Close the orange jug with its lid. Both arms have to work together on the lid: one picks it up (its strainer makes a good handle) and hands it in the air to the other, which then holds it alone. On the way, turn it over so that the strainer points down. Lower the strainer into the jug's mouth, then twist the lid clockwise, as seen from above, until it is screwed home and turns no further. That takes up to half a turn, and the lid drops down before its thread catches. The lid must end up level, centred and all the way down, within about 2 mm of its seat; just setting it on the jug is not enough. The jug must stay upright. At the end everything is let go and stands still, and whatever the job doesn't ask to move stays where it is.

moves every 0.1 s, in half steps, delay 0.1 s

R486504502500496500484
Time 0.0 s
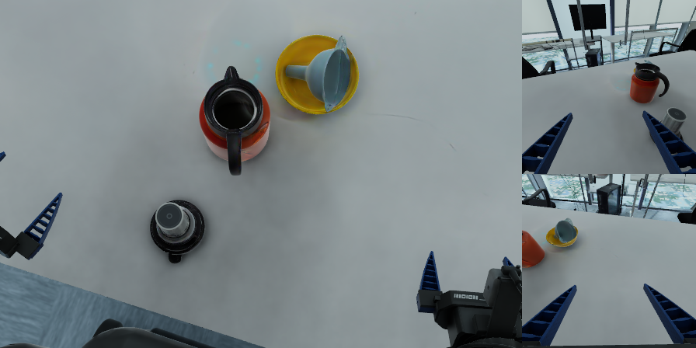C579 R576723266507561579600498493101e541706160 L418721295554526580582502443101e390688176

R472508505500492500484
R452514509501486502491
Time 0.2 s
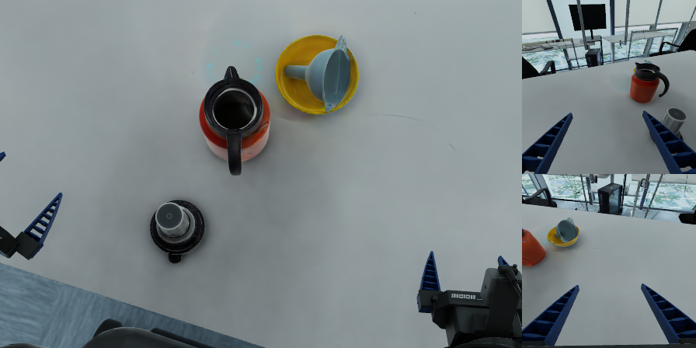C579 R573724267505561579600498496086e541706159 L418721295554526580582502443101e390688176

R438520511501482502500e497492484
R424524511501478502500e497492484
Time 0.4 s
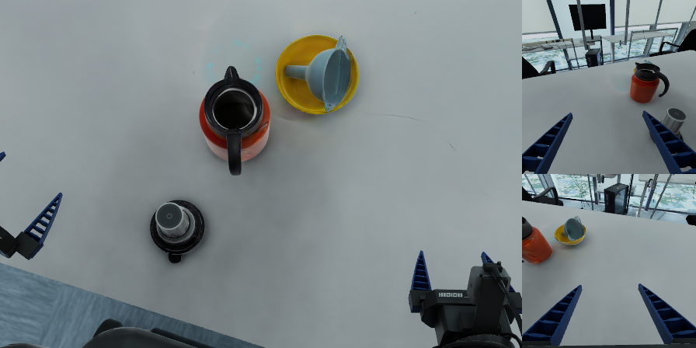C579 R567726268499560580600499502085e540706158 L418721295554526580582502443101e390688176

R413528511499474503500
R402528514499472504500
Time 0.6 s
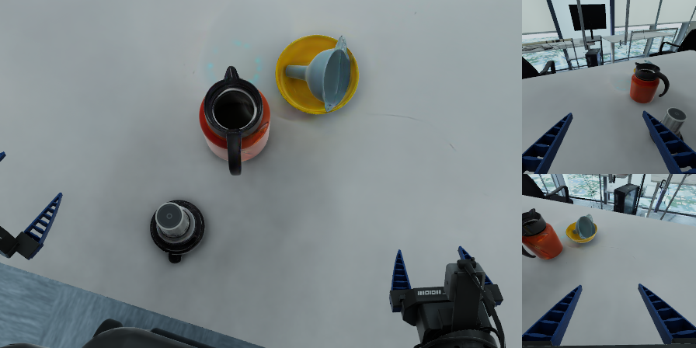C579 R559729269492561579599499511085e539706157 L418721295554526580582502443101e390688176

R396528516501470504500
R387528514501468504500
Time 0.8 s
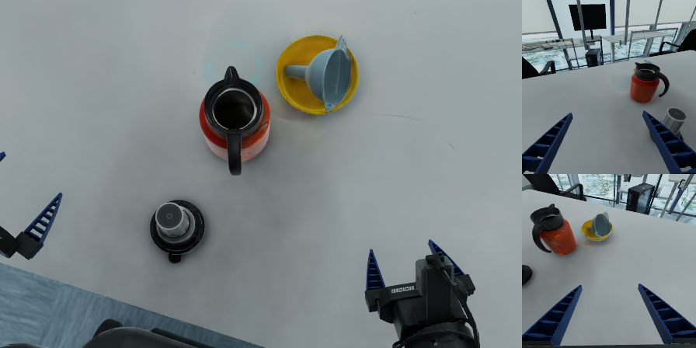C579 R548731271482560578597500522085e538706158 L418721295554526580582502443101e390688176

R383530514499466504500
R379528515499466504500
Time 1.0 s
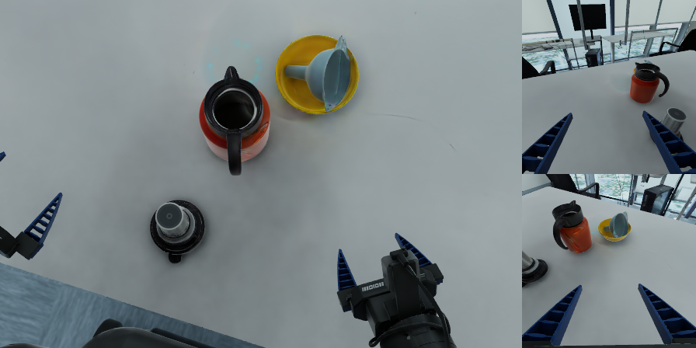C579 R536734272472560575594501534085e537707159 L418721295554526580582502443101e390688176

R376526514501466504500
R374522512501464504500e505514528
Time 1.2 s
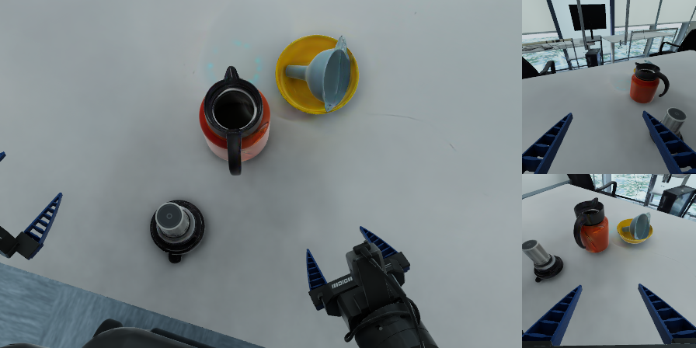C579 R523737274462559571589502546085e537709162 L418721295554526580582502443101e390688176

R375520510501466504500e509514535
R379518509501466502500
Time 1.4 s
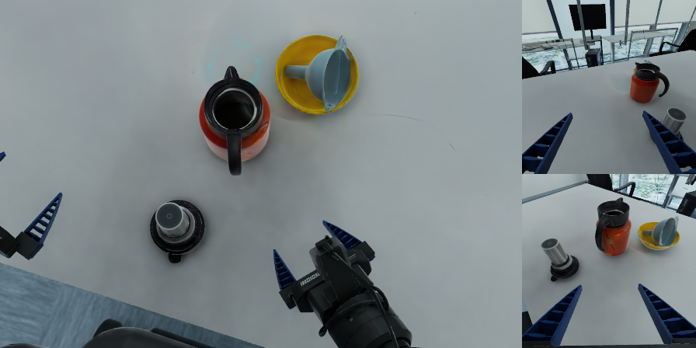C579 R510740275453558566583503556085e537710165 L418721295554526580582502443101e390688176

R381516508501468502500
R392512509501470502500
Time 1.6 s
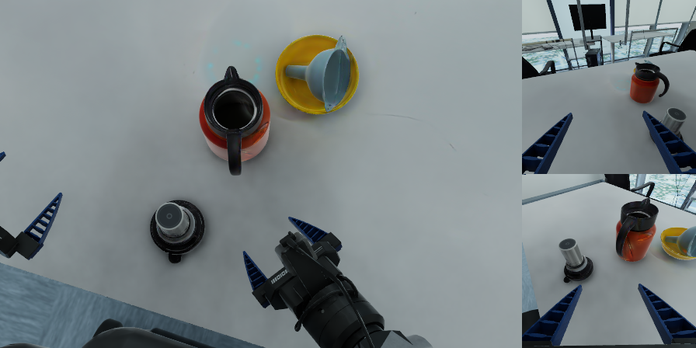C579 R498742275445558560576503565085e537712169 L418721295554526580582502443101e390688176

R399510506501472504500
R414508506501476502500e510510545
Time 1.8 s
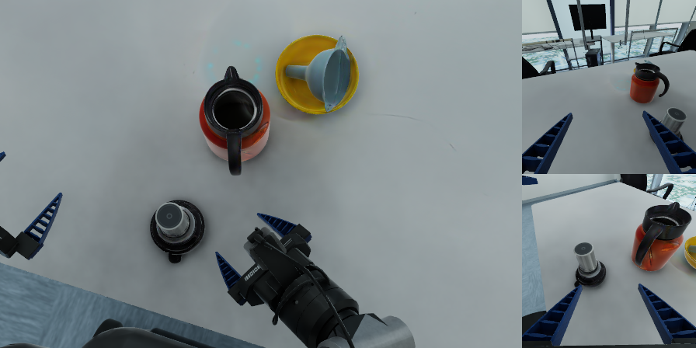C579 R488743276439557554569504573085e536714174 L418721295554526580582502443101e390688176

R421508504501480502500e514508544
R442506503502484499500
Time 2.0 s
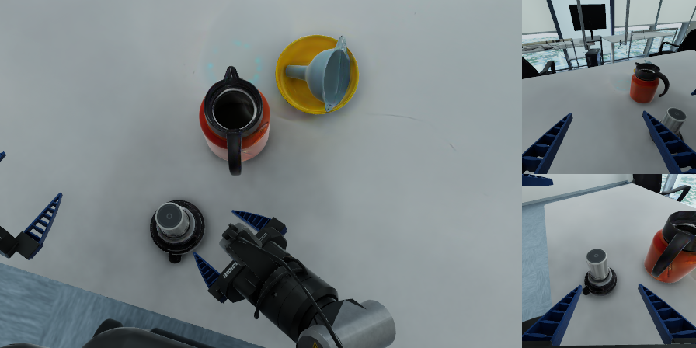C579 R480743276435557550563505577085e537715178 L418721295554526580582502443101e390688176

R456506501500488500500
R478502503500494500500
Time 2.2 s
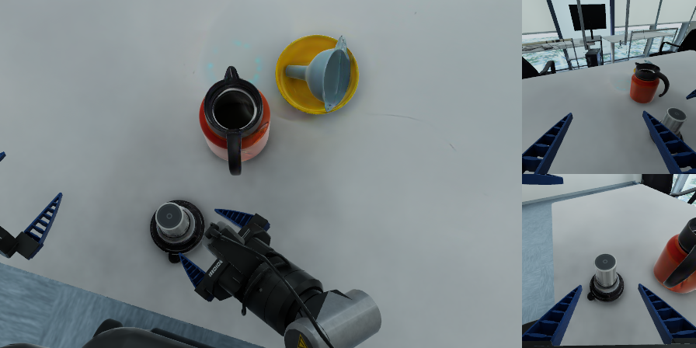C579 R475744276432557547560505580085e537715181 L418721295554526580582502443101e390688176

R494500502e509500508
Re511498503
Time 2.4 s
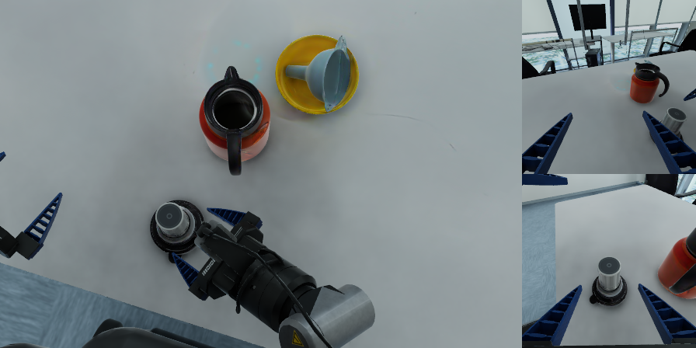C579 R474744277432557547559505580085e537715182 L418721295554526580582502443101e390688176

hold
hold
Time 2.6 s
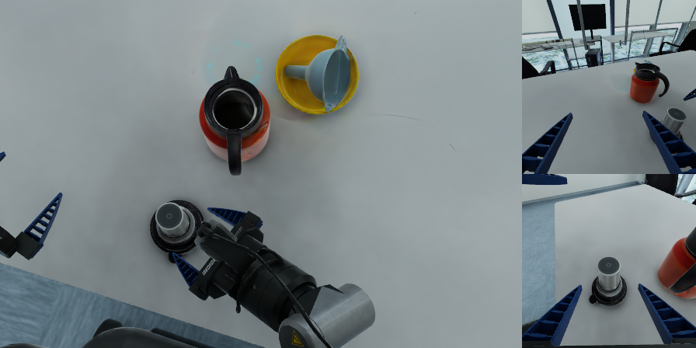C579 R474744277432557546559505581085e538715182 L418721295554526580582502443101e390688176

hold
R491508505
R482516510
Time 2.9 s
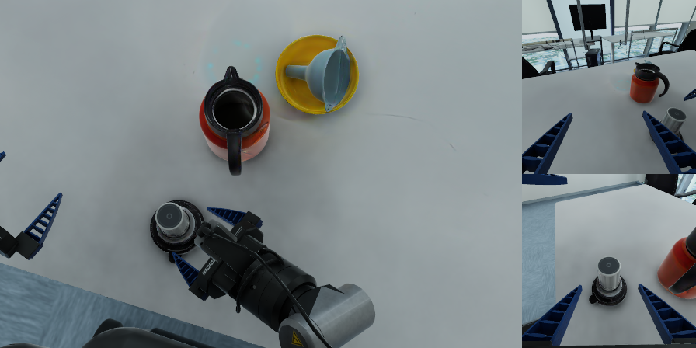C579 R474745277432557546559505580085e537715182 L418721295554526580582502443101e390688176

R470526518
R463532522e498504528
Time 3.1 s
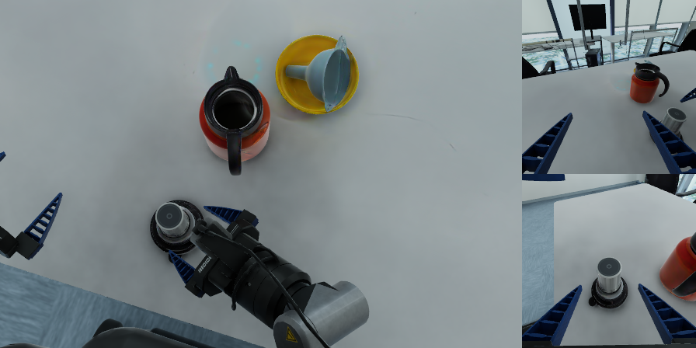C579 R471747279432557547559505580085e536716184 L418721295554526580582502443101e390688176

R460532525e503504535
R462534525
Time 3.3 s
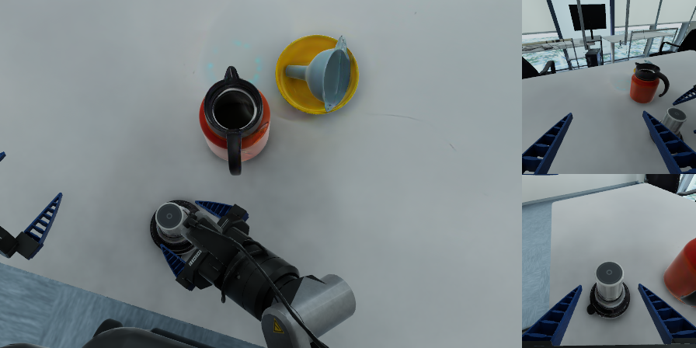C579 R467751281432557547559505580085e535716187 L418721295554526580582502443101e390688176

R467526521501498502460
R474518517501498502460
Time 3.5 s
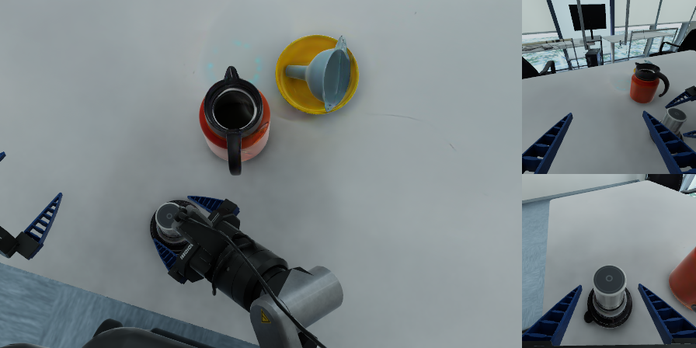C579 R463754284432556546559505581070e534717190 L418721295554526580582502443101e390688176

R488510508500500500460e510498518
R495502504500500500479e514498510
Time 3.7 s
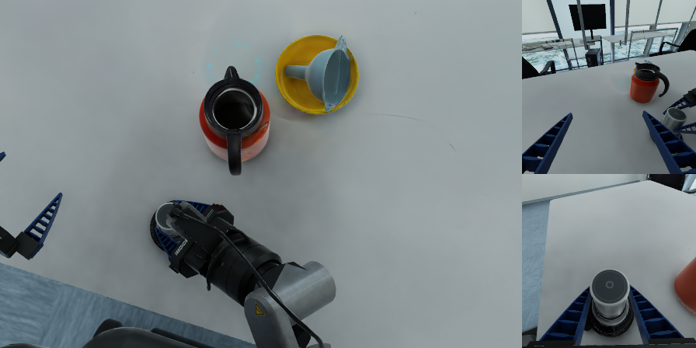C579 R462755285431556546559506580047e534717191 L418721295554526580582502443101e390688176

R502502499499498498484
R500500500500500500484
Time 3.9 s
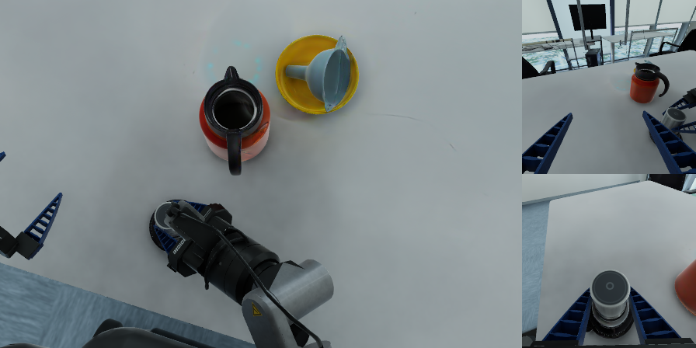C579 R462755285431556546559505581047e535717192 L418721295554526580582502443101e390688176

R500500500500500500484
hold
